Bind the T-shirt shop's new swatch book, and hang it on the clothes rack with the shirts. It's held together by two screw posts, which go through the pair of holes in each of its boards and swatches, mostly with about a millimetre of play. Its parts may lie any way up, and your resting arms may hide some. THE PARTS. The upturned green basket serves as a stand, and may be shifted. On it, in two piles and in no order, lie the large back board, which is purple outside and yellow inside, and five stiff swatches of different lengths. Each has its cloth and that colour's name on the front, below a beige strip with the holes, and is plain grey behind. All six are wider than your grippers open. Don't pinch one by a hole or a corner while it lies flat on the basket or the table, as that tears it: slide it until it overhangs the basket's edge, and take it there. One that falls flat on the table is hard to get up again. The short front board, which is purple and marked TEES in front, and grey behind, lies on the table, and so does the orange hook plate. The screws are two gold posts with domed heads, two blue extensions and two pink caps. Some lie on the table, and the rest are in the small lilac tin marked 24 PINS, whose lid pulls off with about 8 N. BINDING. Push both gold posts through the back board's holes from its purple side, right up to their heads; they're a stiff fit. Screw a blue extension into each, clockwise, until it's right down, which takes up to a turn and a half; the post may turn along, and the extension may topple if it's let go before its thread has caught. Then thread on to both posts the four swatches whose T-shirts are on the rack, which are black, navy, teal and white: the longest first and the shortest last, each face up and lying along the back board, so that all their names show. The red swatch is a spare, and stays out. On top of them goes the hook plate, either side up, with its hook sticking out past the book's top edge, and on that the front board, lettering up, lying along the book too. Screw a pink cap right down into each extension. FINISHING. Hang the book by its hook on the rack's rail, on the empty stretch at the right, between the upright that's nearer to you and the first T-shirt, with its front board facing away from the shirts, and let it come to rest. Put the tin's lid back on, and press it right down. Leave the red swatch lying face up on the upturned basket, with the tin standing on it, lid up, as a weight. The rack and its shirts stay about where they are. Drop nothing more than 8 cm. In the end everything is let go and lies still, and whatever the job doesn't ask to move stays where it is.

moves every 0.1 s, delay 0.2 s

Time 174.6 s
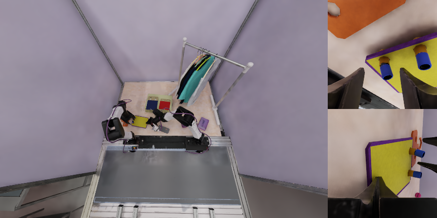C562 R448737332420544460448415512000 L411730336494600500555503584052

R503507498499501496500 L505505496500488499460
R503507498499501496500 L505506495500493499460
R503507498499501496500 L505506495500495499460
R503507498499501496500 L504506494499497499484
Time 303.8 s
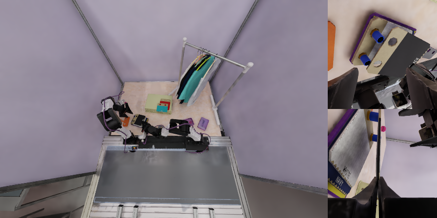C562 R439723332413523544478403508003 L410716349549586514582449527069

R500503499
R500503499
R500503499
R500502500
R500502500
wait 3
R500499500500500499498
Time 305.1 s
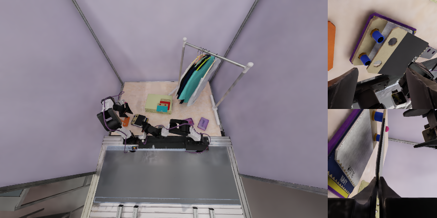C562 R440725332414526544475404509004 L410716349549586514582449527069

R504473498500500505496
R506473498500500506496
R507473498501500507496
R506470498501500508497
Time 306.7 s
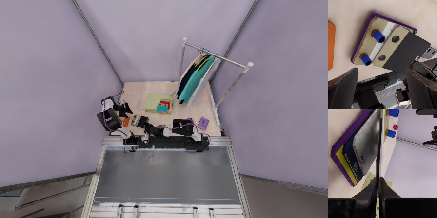C562 R445726329417535543466406510003 L410716349549586514582449527069

R494479502501501510498
R494481502501500509498
R495484502501500507498
R496488502501500505498
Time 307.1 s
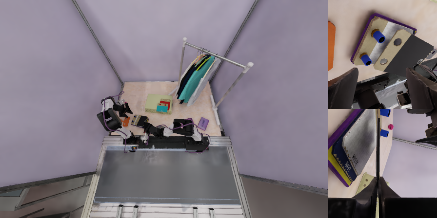C562 R445723329415531543470405510003 L410716349549586514582449527069

R497491501501500503498
R498494501
R499497501
R499498501
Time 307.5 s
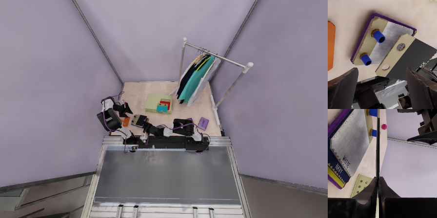C562 R444720330414526543475404509003 L410716349549586514582449527069

hold
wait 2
R496501502
R493502503
R489503504500499499498
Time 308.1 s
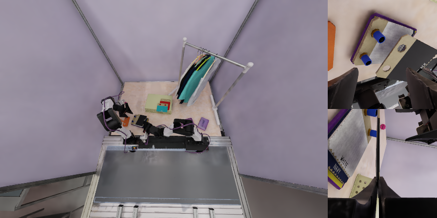C562 R444719330414526543476403509003 L410716349549586514582449527069

R488508505500498498498
R488515506500498496498
R489523506499498493498
R492529505499498492498
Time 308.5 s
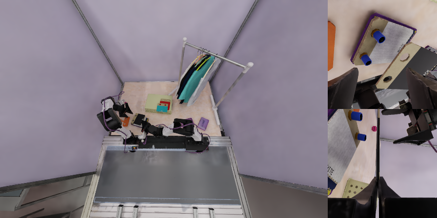C562 R440713330412520543481402508003 L410716349549586514582449527069

R494533504499498491498
R495534504499498491498
R493532504500498491498
R495531504500498491498
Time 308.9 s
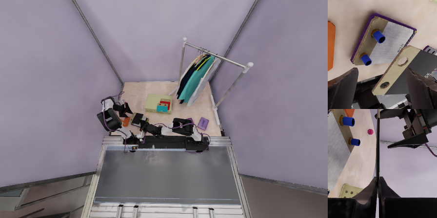C562 R437712331411519542483402508003 L410716349549586514582449527069

R495529504500498492498
R495529504500498492498
R495530504500499492498
R497530503500499492498
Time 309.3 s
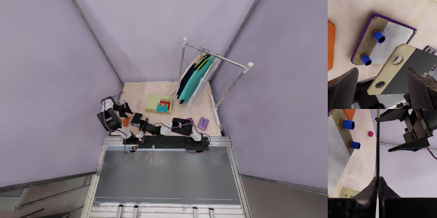C562 R434713332411519542483402508003 L410716349549586514582449527069

R500530502500499492498
R501531502500499492498
R501530502499499492498
R501530502499499492498
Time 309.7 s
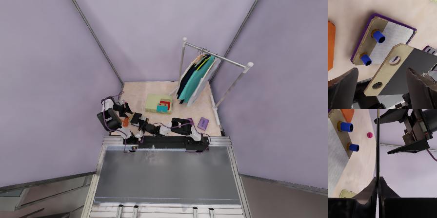C562 R433713333411519541483402508003 L410716349549586514582449527069

R502527501499499492498
R501517501500499495498
R500506500
hold
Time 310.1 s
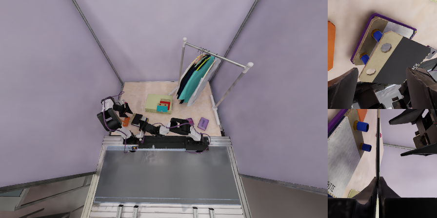C562 R434720333412525541477403508003 L410716349549586514582449527069

R500498499
hold
hold
R500498501
R500498501
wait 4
R500500501
R500501502
R500503502
R500505501
R500508501
R499509500
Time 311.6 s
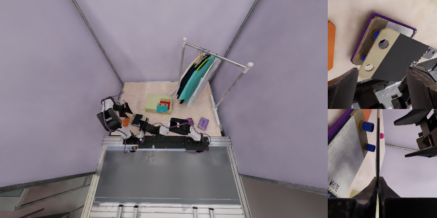C562 R434721333412526540475403508003 L410716349549586514582449527069

R499507500
R500504500
R500500499
R501500499
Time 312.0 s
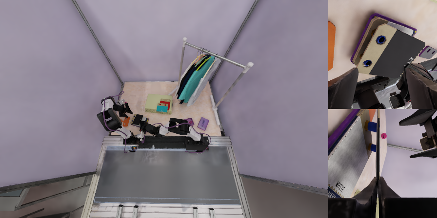C562 R434723333412526540475404508003 L410716349549586514582449527069

R502501499
R504501499
R505502498
R506503498
R505505498
